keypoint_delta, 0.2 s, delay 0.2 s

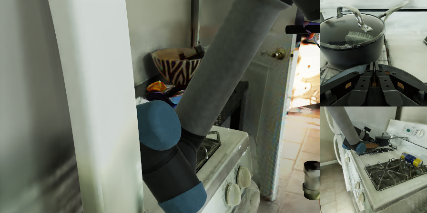R -223 374 660, -77 49 41, 47 0 88, 1. Camera 467, 0 35 94, 100 0 0

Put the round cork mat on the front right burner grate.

R504510497502502505498501497
